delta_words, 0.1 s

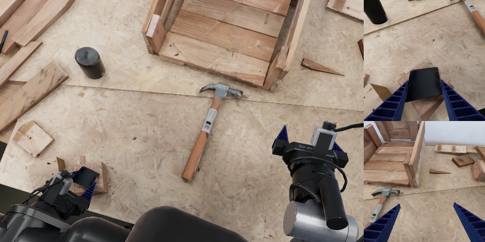R 310 868 192, 17 56 81, 98 0 -20, 103. L -276 1023 91, 39 64 66, 85 1 -52, 60. Camera 1120, 0 97 25, 100 0 0

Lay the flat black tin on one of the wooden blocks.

L right 1 down 5 tipaway 0 close 40
